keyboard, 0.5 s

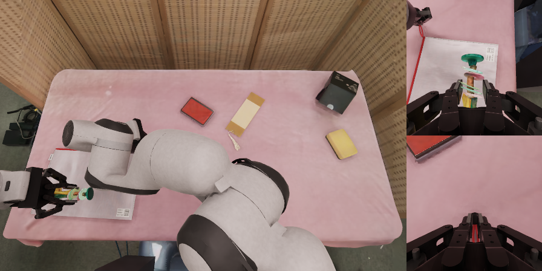R -175 830 269, 50 85 18, 31 1 -95, 8. L -381 702 74, 47 88 3, 7 0 -100, 31. Camera 870, 2 94 35, 100 -2 0

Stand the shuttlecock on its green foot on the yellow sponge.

R> f3 j1 x8 L> x1
